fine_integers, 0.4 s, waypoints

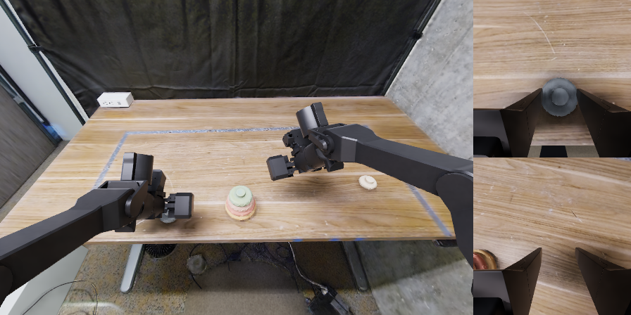R 472 -132 87, 48 12 -87, 24 -97 0, 43. L 379 238 48, 50 -2 -86, -3 -100 0, 44. Camera 84 40 547, 69 -1 -72, -3 -100 -1
47190,-13187,8678,-29560,-3553,-7885,4311,37866,23764,4846,30204,-455,8192,4357

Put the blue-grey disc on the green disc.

48297,-32006,6257,-30658,2255,-8125,4327,37866,23765,4855,30199,-449,8213,4336
